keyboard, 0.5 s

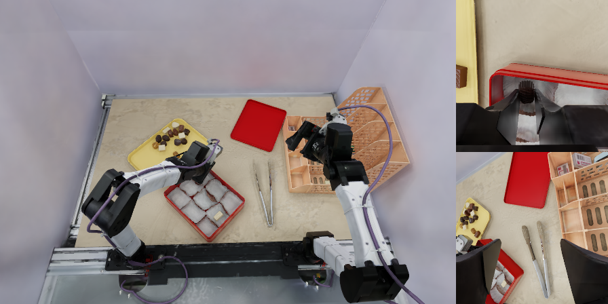R 258 727 461, -14 56 82, 89 42 -14, 87. L -87 940 450, 27 84 47, 80 7 -59, 22. Camera 979, 2 86 51, 100 -2 0

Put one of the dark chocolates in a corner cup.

L> x14
